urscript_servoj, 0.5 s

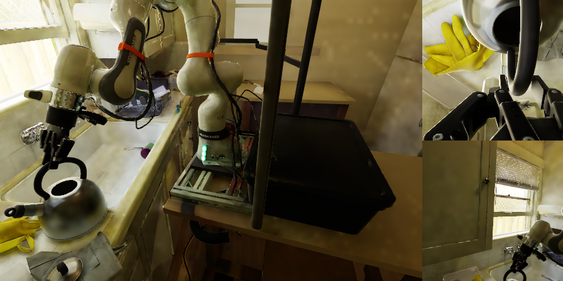R joints -45 23 85 -147 -33 175 -9, 349 426 226, 13 50 -85, -97 24 0, 31. Camera -247 763 600, 27 -82 -51, -95 -31 0
servoj([-0.7869, 0.3963, 1.4891, -2.5739, -0.5813, 3.0545, -0.1590])
rq_move(162)

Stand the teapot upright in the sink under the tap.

servoj([-0.7866, 0.3929, 1.4885, -2.5820, -0.5811, 3.0493, -0.1597])
rq_move(254)
